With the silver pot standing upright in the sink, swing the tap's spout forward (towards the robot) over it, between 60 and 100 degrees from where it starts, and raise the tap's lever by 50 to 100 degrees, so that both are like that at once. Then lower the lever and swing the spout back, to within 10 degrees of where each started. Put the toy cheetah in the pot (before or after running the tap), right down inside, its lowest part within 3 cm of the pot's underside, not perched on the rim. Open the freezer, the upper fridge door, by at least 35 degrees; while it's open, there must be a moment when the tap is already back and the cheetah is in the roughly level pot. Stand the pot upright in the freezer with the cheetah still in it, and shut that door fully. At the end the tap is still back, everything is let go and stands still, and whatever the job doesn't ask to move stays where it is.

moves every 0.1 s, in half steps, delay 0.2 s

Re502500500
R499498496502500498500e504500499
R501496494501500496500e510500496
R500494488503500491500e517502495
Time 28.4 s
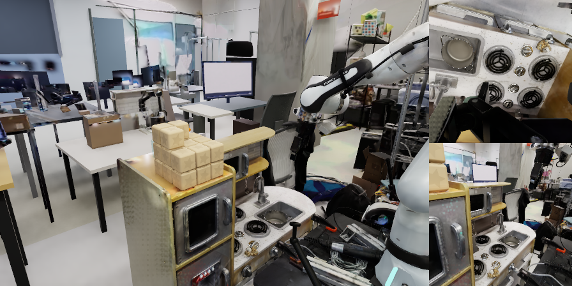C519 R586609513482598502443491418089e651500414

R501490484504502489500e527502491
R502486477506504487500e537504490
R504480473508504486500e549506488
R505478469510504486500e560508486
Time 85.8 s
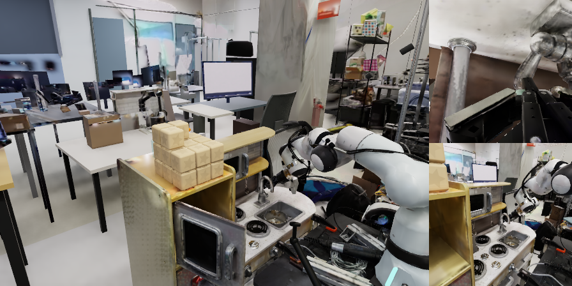C519 R573693608431565531460502408000e619589487

R491504510
R492494512
R496488511
R497492507
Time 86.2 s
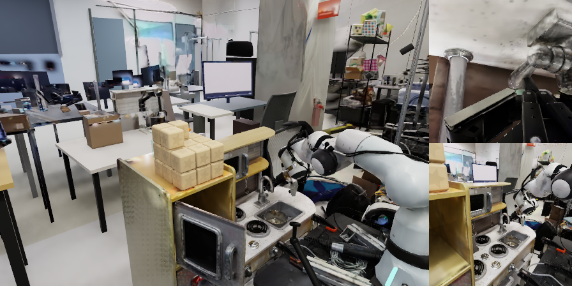C519 R572696607431566530460500408000e619592487

R500494502
R502496500
hold
hold
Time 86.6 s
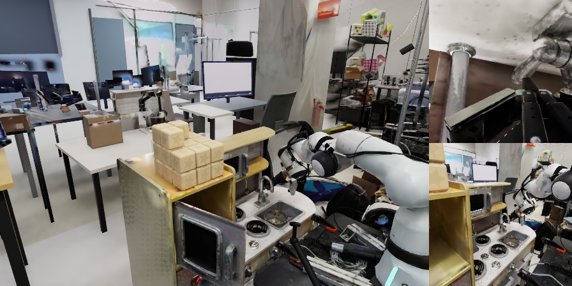C519 R572695609431565531460501408000e620593487

hold
R499498496
R499498496
R499498496
R499498496
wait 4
R517480491
R532460484
R554450474500488500515
R571444464500478502515
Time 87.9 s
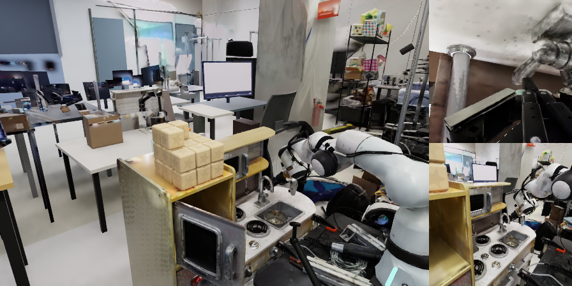C519 R573695608431565531460501409000e620592487

R561456467498480502512
R566466456498472500517
R562474445498462498514
R546478423498454498516
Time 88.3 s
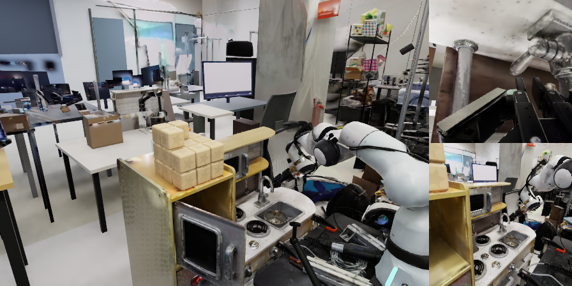C519 R582688605428564524468500405018e623582489

R536476413498450498506
R524474405496450501507
R517474400496448501500
R510478429498464498500
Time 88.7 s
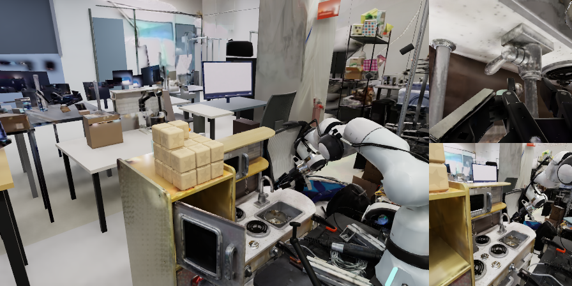C519 R588685593424565504493498400035e627578490

R507480434500466498500
R505482436500466498500
R505486446500472498500
R492492465500480498500
